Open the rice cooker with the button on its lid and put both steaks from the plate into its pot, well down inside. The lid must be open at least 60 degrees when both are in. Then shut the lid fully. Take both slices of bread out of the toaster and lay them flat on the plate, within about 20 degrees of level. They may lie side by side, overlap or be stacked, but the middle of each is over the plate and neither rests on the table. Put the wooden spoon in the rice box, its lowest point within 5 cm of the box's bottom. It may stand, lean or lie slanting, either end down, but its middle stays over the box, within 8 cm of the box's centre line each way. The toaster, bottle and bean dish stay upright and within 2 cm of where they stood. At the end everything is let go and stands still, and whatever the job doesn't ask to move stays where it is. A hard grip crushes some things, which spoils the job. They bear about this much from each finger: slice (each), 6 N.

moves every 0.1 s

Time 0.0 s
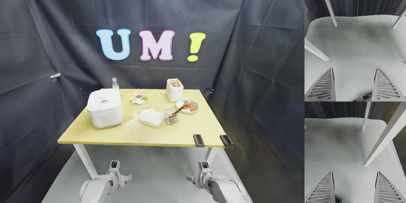C533 R569711352505586551600495499119e552607234 L447711355499586551600500500119e436607234 E500533

L470519473495498505500e494498492
L415549420485496515500e482494478
L428540432487497513500e485494482
L444528440489498510500e487495486
L468514467494499505500e493497492
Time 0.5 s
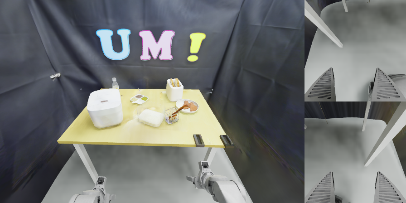C533 R569711352505586551600495499119e552607234 L421725331484591537599516503119e431605228 E500533

L483508481496499503500
L498502496
L499501498
hold
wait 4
R486487512503496503500e507501501
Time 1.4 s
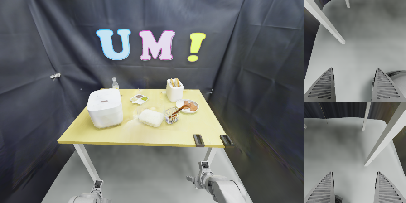C533 R569711352505586551600495499119e552607234 L418726328482592535598518503119e431605228 E500533

R447454535508485511500e524503504
R399418543511471519500e543503510
R376400519510461521500e554501513
R385410482506461518500e552497513
R426442469503473511500e537496508
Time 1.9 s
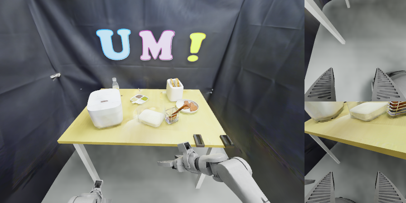C533 R516672359449571549583524551119e571607238 L418726328482592535598518503119e431605228 E500533

R473478483501488503500e518497503
R496497495
hold
R499500498
R499500498
R498500498
